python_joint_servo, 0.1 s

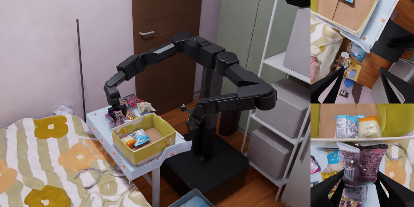R joints -71 14 77 -30 -39 71 27, 576 -94 113, -1 45 -89, 100 1 -1, 63. L joints 85 -76 -105 118 74 -18 -58, 313 297 197, 12 -23 -97, -88 -47 0, 86. Camera 1211 1250 1241, -46 -68 -56, -83 56 0
right.servo_j([-1.244, 0.242, 1.343, -0.525, -0.688, 1.246, 0.480])
right.gripper.move(0.063)
left.servo_j([1.483, -1.331, -1.829, 2.054, 1.291, -0.317, -1.008])
left.gripper.move(0.086)

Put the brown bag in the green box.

right.servo_j([-1.294, 0.296, 1.315, -0.656, -0.982, 1.235, 0.785])
right.gripper.move(0.061)
left.gripper.move(0.088)
